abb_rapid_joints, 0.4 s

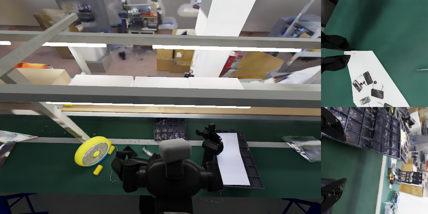R joints -4 -7 -16 -134 37 72 67, 483 -332 226, 78 22 -59, 27 -96 -1, 92. L joints -37 38 -98 -132 148 -49 67, 102 -2 15, -25 -24 -94, 69 -72 0, 9. Camera -111 77 1307, 62 -1 -78, 1 -100 2
T_ROB_R: MoveAbsJ [-3.8,-7.3,-16.0,-134.4,36.8,71.8,67.5], vmax, fine, tool0;
T_ROB_R: g_MoveTo 92.4;
T_ROB_L: MoveAbsJ [-36.7,37.8,-97.8,-132.1,147.5,-48.7,67.0], vmax, fine, tool0;
T_ROB_L: g_MoveTo 8.5;

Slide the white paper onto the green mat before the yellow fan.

T_ROB_L: MoveAbsJ [-36.6,38.0,-97.3,-132.0,147.9,-48.6,66.7], vmax, fine, tool0;
T_ROB_L: g_MoveTo 0.0;
